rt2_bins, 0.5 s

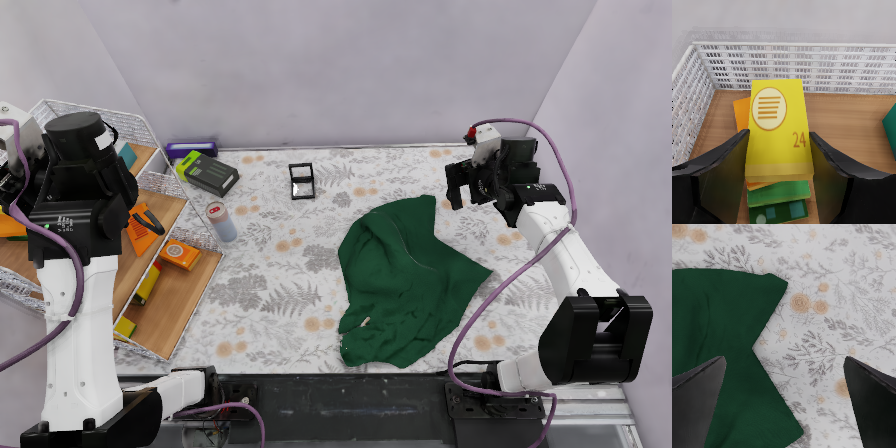R 423 -280 216, 77 20 -60, 32 -94 10, 92. L 212 474 483, 20 98 -8, 98 -20 -4, 48. Camera -121 7 903, 55 2 -84, 0 -100 -3

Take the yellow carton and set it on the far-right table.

0 124 166 129 146 115 193 1 145 73 130 127 127 58 242
